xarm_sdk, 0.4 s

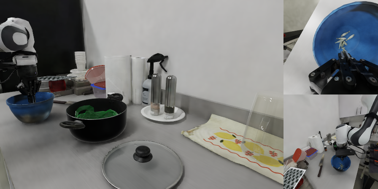R 419 290 102, -1 -2 -100, 81 59 -2, 7. Camera 239 -596 368, 68 68 -29, 71 -70 2
arm.set_servo_cartesian([419.4, 290.3, 102.2, -178.7, 0.5, 126.1])
arm.set_gripper_position(66)

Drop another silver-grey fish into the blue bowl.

arm.set_servo_cartesian([422.2, 301.0, 85.4, -180.0, 0.1, 128.7])
arm.set_gripper_position(257)
